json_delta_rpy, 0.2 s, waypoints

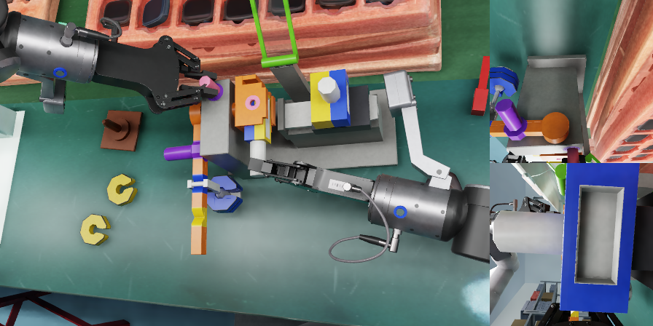R 270 -10 137, 21 98 0, 3 -1 -100, 18. L 365 55 183, 5 -65 -76, 100 8 0, 14. Camera 149 -197 696, 21 34 -92, 8 -94 -34

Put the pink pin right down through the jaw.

{"right": {"position": {"x": 13.4, "y": 0.4, "z": 0.0}, "rotation": {"roll": -0.1, "pitch": -0.1, "yaw": -0.1}, "grip": 0.00}, "left": {"position": {"x": -1.0, "y": -0.2, "z": -1.0}, "grip": 0.00}}
